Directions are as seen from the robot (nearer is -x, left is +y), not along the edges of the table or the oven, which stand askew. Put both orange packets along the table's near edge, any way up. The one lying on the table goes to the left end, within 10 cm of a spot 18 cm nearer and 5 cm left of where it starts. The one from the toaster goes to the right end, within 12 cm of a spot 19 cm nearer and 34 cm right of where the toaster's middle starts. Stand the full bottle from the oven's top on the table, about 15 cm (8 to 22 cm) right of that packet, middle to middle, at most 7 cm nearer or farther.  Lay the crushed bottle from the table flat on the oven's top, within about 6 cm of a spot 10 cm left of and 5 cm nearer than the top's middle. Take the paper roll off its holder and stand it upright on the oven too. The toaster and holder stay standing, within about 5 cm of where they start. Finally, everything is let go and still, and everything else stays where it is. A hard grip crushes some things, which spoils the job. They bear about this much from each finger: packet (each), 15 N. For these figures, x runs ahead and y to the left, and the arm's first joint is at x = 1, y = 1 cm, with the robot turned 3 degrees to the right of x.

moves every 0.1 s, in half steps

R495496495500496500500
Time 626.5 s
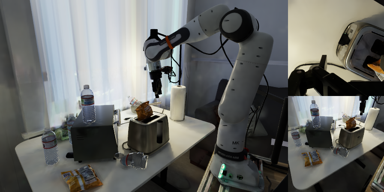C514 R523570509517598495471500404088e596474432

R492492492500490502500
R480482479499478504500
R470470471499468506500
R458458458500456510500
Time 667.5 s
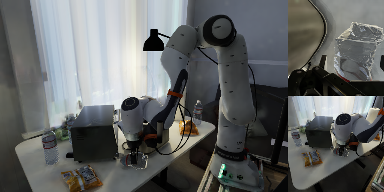C514 R489629437502593537495537407088e565481430

R483552513
R484542509
R483534504
R483526502
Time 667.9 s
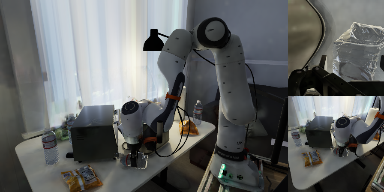C514 R489633439502593537495537407088e562483431

R483520502
R485516501
R485516501
R485516501498502502460
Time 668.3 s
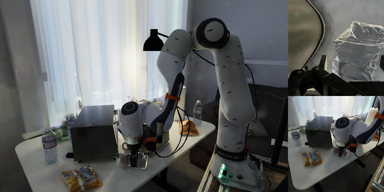C514 R489634439502593536495537407087e561483432

R487516501498502502460
R489514502498502500460
R492512500498502500460
R497512497498502500460
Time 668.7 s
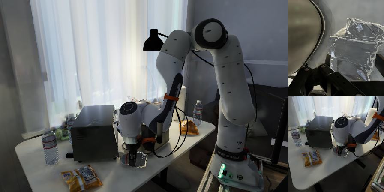C514 R487634439502593536494536407074e560484432

R501512496498500498460
R503512495498500498460
R503512495
R503512495
R503512495
R503512495
R505506495
R506500493
R506486491
R507470487
R508448483
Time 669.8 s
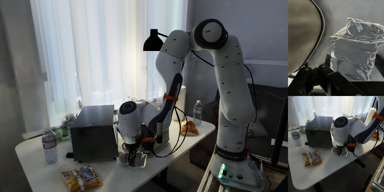C514 R486634439502594535492535407074e561483432

R508424481
R512410484
R515404487
R521418490
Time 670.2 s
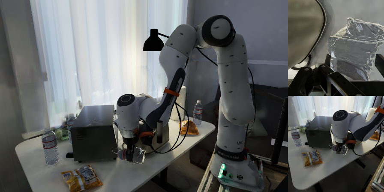C514 R484625437501594534492534406074e566481430

R524436491
R528458492503498495490
R532472493501498494490
R530482492501498494490
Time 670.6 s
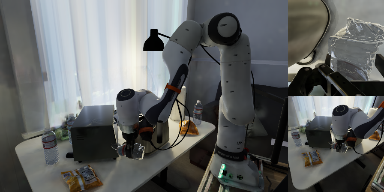C514 R484620436501594535491535407074e570479428

R530484494501496494490
R528482494501496494490
R526482493501496494490
R522482495
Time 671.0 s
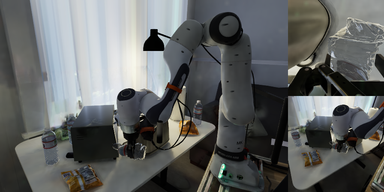C514 R486620436502594535493535407074e571479428

R515484497
R511490498
R504498501
hold
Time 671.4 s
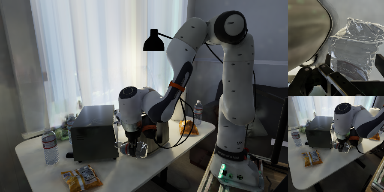C514 R488617436502593536494536407074e574478427

R498506500
R496506499
R496504499
R496504499
R496504499
R496504499
R496504499
R496504499
R494502501
R494502501
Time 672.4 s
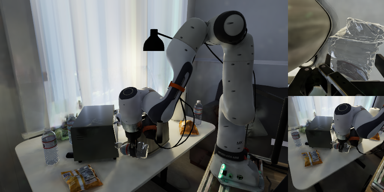C514 R488618436503593536494536407074e573478427

R494500501
R496500501
hold
hold
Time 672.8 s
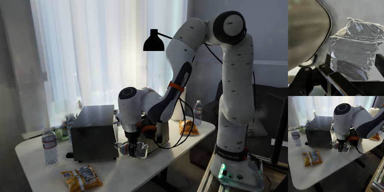C514 R488618435503593536494536407074e573478427

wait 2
R500486502
R500474502
R500438500
R504406501
R506364499
